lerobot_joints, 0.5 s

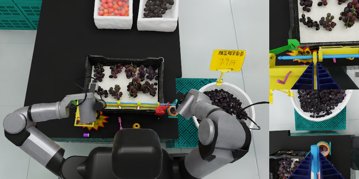R joints 13 -168 -4 -132 -114 26 57, 325 -322 313, 20 -31 -93, -98 2 -22, 17. L joints -84 78 -61 -137 83 88 10, 325 185 321, 32 3 -95, -4 -100 -4, 8. Camera 79 -8 1394, 29 -1 -96, 1 -100 2
{"right_j1.pos": 12.7, "right_j2.pos": -168.4, "right_j3.pos": -4.1, "right_j4.pos": -132.0, "right_j5.pos": -113.6, "right_j6.pos": 26.2, "right_j7.pos": 57.4, "right_grip.pos": 16, "left_j1.pos": -84.4, "left_j2.pos": 78.0, "left_j3.pos": -60.7, "left_j4.pos": -136.5, "left_j5.pos": 83.5, "left_j6.pos": 87.6, "left_j7.pos": 10.3, "left_grip.pos": 7}

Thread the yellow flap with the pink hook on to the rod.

{"right_j1.pos": 13.0, "right_j2.pos": -165.6, "right_j3.pos": -5.7, "right_j4.pos": -132.0, "right_j5.pos": -110.2, "right_j6.pos": 29.0, "right_j7.pos": 59.9, "right_grip.pos": 0, "left_j1.pos": -84.4, "left_j2.pos": 77.1, "left_j3.pos": -60.3, "left_j4.pos": -135.6, "left_j5.pos": 84.3, "left_j6.pos": 86.8, "left_j7.pos": 9.3, "left_grip.pos": 0}
